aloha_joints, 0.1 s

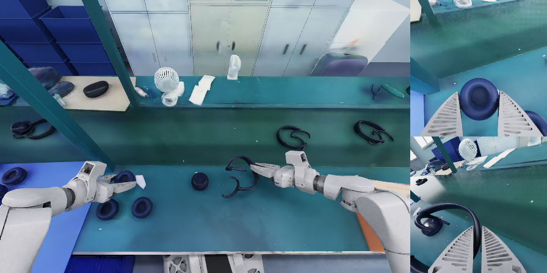R joints -84 -27 11 -105 27 -62 32, 341 -240 80, 64 48 -59, 33 -88 -35, 14. L joints 55 38 14 -83 5 61 -56, 402 317 75, 46 -29 -84, -52 -85 1, 83. Base. Camera 80 44 744, 57 -13 -81, -22 -98 0
[0.965, 0.655, 0.247, -1.451, 0.084, 1.070, -0.983, 0.70, -1.462, -0.472, 0.190, -1.827, 0.475, -1.085, 0.552, 0.12, 0.000, 0.000, 0.000]

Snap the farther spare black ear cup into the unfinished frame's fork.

[1.043, 0.640, 0.166, -1.568, 0.053, 1.097, -0.965, 0.36, -1.462, -0.472, 0.190, -1.827, 0.475, -1.085, 0.552, 0.00, 0.000, 0.000, 0.000]
